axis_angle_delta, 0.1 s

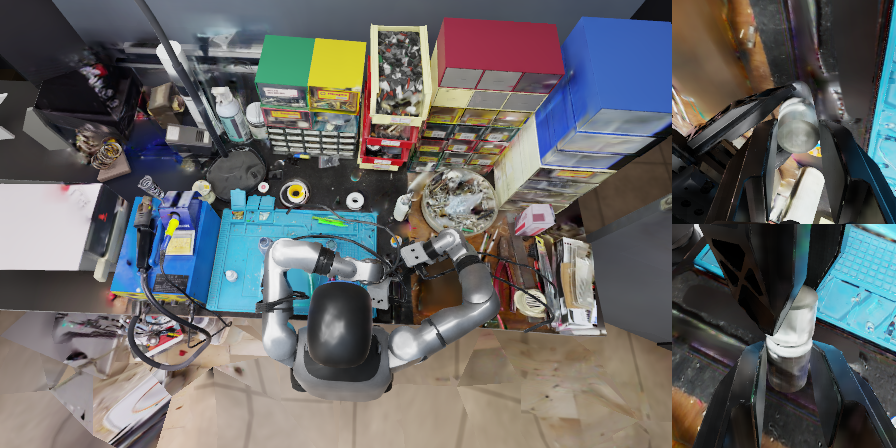R 213 -140 47, -36 68 -64, 89 46 -1, 23. L 203 -123 73, 23 -42 -88, 18 90 -39, 23. Camera -30 11 1007, 36 2 -93, 5 -100 0

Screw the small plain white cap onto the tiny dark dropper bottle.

right position: 0.1 0.2 0.1; rotation: 0.87 -0.02 0.49 0.7; gripper: 0.7
left position: 0.1 0.2 -0.5; rotation: 0.29 -0.41 -0.86 24.3; gripper: 1.7
